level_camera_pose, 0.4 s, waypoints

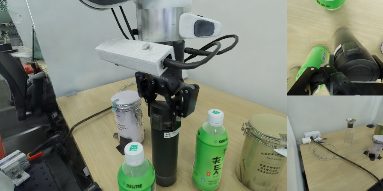R 33 216 310, 0 100 1, -68 0 73, 65. Camera 404, -2 45 89, 100 5 0
R508554327500600501432500573065

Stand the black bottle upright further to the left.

R509554328499600500432499574024
